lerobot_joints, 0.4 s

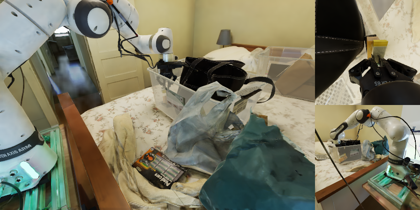R joints 10 56 11 -69 -16 117 -38, 708 190 126, -6 -13 -99, -89 45 0, 15. Camera 203 -547 534, 44 75 -50, 85 -52 -4
{"j1.pos": 9.9, "j2.pos": 55.9, "j3.pos": 10.5, "j4.pos": -69.0, "j5.pos": -15.8, "j6.pos": 116.7, "j7.pos": -38.4, "grip.pos": 17}

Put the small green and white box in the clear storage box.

{"j1.pos": 9.4, "j2.pos": 58.3, "j3.pos": 11.1, "j4.pos": -68.1, "j5.pos": -15.5, "j6.pos": 119.6, "j7.pos": -39.7, "grip.pos": 41}
